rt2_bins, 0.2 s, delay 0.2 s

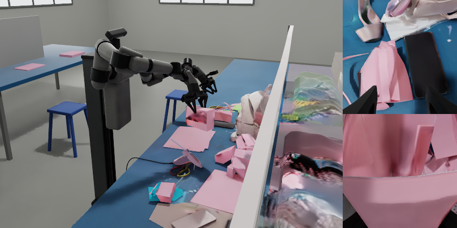R 503 -115 262, 39 -34 -86, 61 79 -3, 53. L 446 445 198, 71 -15 -68, -21 -98 -1, 44. Camera 917 -1654 821, -32 88 -34, 94 34 0

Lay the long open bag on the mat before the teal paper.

0 108 91 129 130 130 92 134 128 128 128 128 128 128 127
